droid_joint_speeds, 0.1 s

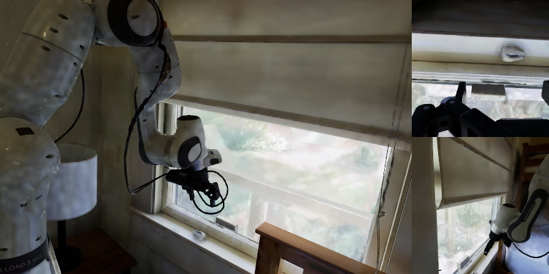R joints 10 23 0 -135 -16 178 7, 571 130 95, 32 6 -95, -32 95 -4, 88. Camera -21 -592 560, 61 76 -22, 79 -61 9

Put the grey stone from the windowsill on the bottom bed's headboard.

[0.06, 0.59, 0.06, 0.23, -0.02, 0.49, -0.03, 0.00]
